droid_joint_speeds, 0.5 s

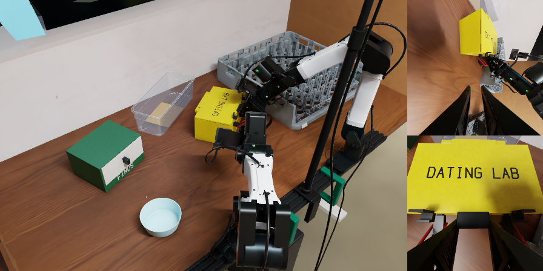R joints 26 90 49 -10 -4 -6, 357 -76 97, 54 32 -78, 52 -86 0, 45. L joints -45 32 19 -20 -4 -83, 196 83 157, 67 -52 -52, 28 -47 84, 17. Camera -356 698 881, 58 -48 -66, -63 -77 0

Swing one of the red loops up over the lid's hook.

[-0.01, -0.15, -0.10, -0.02, -0.02, -0.01, 0.38, 0.00, 0.00, 0.00, 0.00, 0.00, 0.00, 0.82]
